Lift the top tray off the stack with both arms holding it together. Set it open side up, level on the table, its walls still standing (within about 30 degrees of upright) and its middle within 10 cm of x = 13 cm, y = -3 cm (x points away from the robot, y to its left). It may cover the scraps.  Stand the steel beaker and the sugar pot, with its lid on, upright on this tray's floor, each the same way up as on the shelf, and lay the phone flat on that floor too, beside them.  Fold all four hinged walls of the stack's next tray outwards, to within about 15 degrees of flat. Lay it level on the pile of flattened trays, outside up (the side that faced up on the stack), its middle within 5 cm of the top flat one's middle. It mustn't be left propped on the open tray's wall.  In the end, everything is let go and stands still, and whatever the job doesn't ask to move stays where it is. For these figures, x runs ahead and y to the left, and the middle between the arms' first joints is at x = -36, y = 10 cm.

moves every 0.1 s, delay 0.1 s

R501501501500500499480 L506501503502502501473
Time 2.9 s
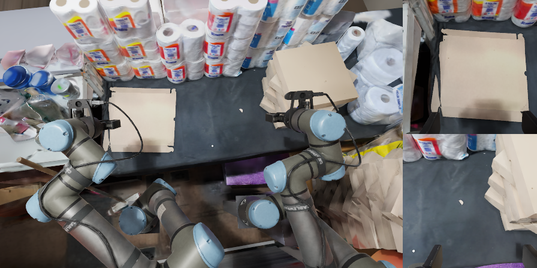C573 R579700332497589546600500507087 L410701322498590544600498507088

R502502501500500498480 L513503507503503502473
R504506504500500494482 L531506517508508504474
R505509505499500491500 L543509524511511506489
R507511507499501488500 L559512531516516509500
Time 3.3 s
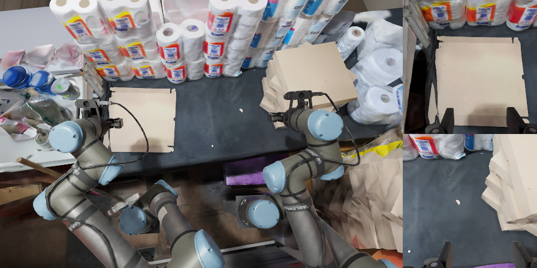C573 R580701333501589546600495507068 L416702326498587550600502501060

R509512508499501488500 L565513534517518510500
R509513509499501487500 L570514536518519510500
R509514508499500487500 L570514537518519510500
R509513508499500486500 L570516537518518510500
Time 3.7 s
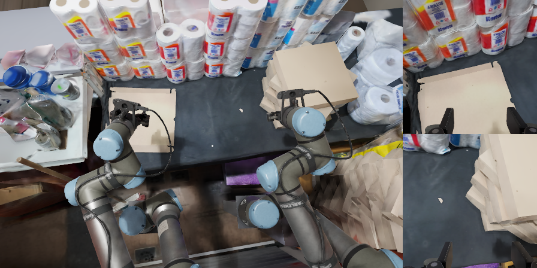C573 R584705336515588545598480506068 L440706338501573568597516481061

R509513508499500487500 L570515537518518510500
R509513509499501487500 L570516537518518510500
R509513508499501487500 L570516537518519511500
R509513508499501486500 L570516536517519511500
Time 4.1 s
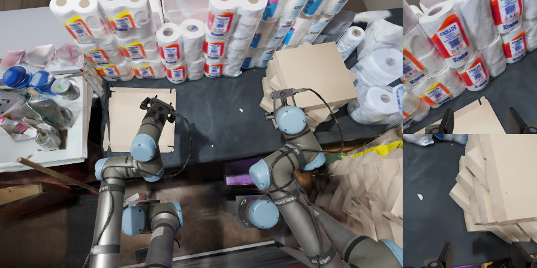C573 R587710339530585544593464506068 L465711353510556582587535465061

R509512508499500486500 L570516536517519511500
R509513509499500487500 L571515536518518510500
R509512509499500487500 L571514537518518510500
R509513509499501487500 L571514537518519510500
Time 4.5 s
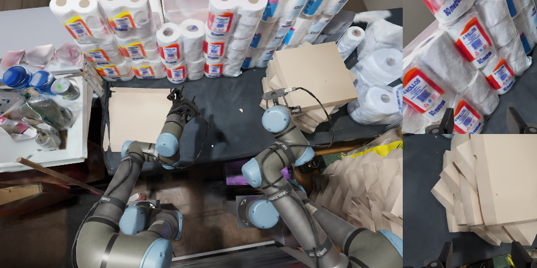C573 R590715342545578543585448506068 L491717366524539589571555457061

R508512508499501486500 L570514537518519511500
R509513508499501486500 L570515536519519511500
R509512508499500487500 L571515536518518511500
R509513508499500487500 L571515536518519510500
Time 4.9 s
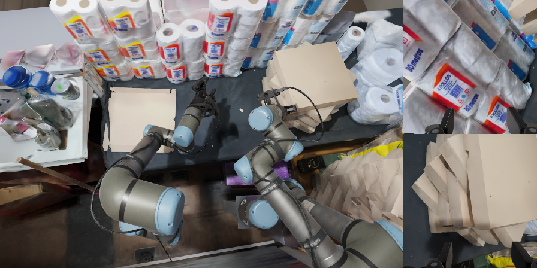C573 R594719345558570542575434506068 L516721380541522588552574457061

R508512508499500487500 L571515536518519510500
R508512509499501486500 L570516535518519510500
R509512509499501487500 L571515535518518511500
R509513509499500487500 L571515535518518511500
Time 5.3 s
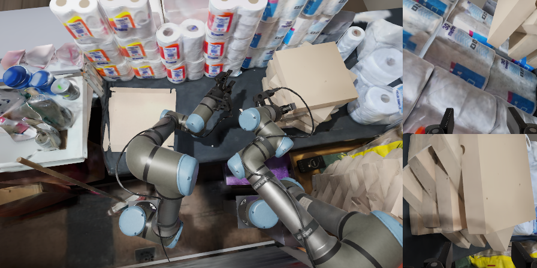C573 R597724348569560540563423506068 L542726393559510580531589466061

R509512508499500487500 L571515535518519511500
R508512508499500486500 L570517535518519510500
R508512508499501486500 L570516534518519510500
R507511508499500488500 L563516531516517509500
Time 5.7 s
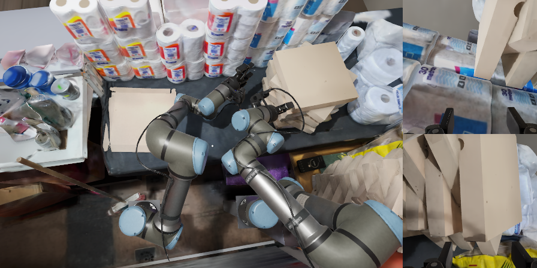C573 R600728351579548540549413507068 L568731407576502565512598483061

R507510507499500489500 L557514527515515509500
R505507505500500493500 L539511519510510506500
R504505503500501495500 L526508512507507504500
R502502501 L511504505502503501500
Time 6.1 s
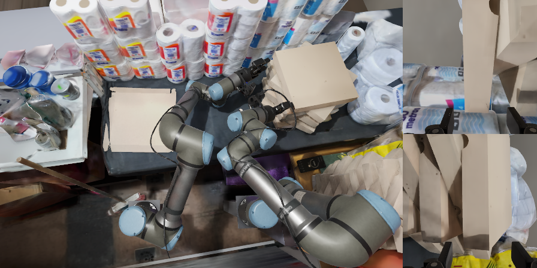C573 R602731353584538539538408508068 L586735416586500551501600498061

L505503502
L501502500
hold
hold
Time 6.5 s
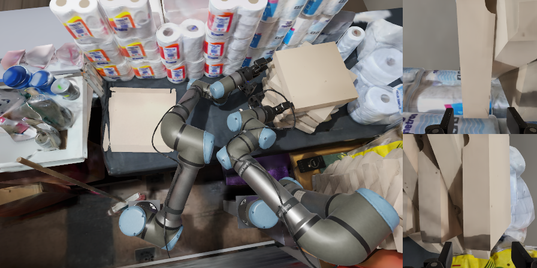C573 R603732353585537538537407508068 L588736417587500550500600500061

hold
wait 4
R503501502 L504499502
R507502504 L508497505
R516506508 L518496511
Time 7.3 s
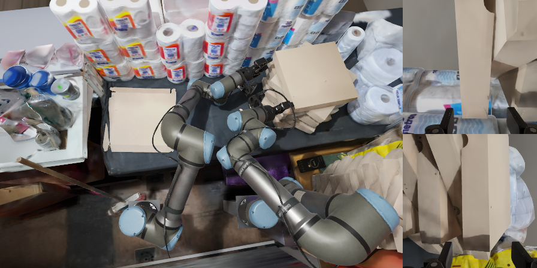C573 R603732354585537539537407507068 L589736417587500550500600500061

R522509510 L524496515
R526512512 L527498516
R526511512 L525499515
R520509509 L519500510
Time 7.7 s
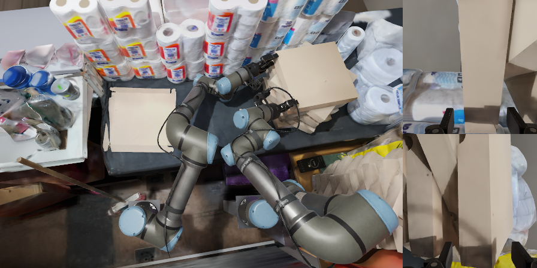C573 R611735358585537539537407507068 L597735423587500550500600500061

R514506506 L513501507
R506504503 L506501503
R503502501 L502500502
hold
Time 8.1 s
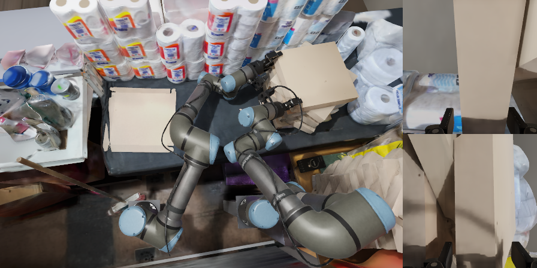C573 R615736361585537539537407507068 L601735425587500550500600500061

hold
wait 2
R500501500500500500460 L500500500500499501460
R500501500500500500460 L500500500500499501460
R500500500500500500460 L500499500500500500460
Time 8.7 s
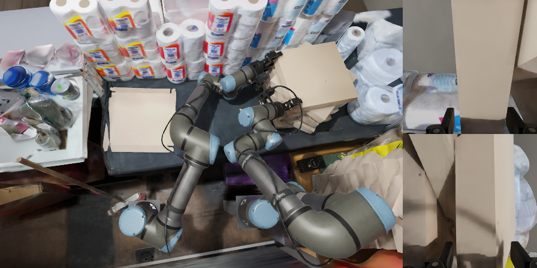C573 R615737360585537539537407507058 L601735425587501550500600499052

R500500500500500500460 L500497499501500499460
R500496499500500500460 L500496499500500500461
R499492500500500500460 L499493500500500500461
R497480500500500500460 L497481500500500500461
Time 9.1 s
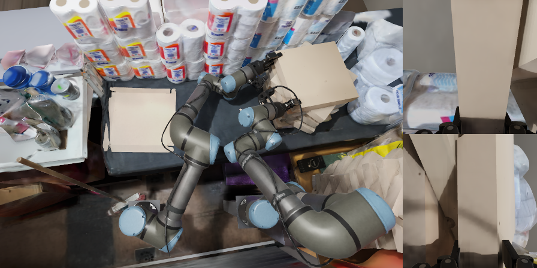C573 R615736360585537539537407508048 L601734425587500550500600500039

R494472500 L494471500
R486466497 L486464497
R480466494 L480465494
R469471490 L468470489
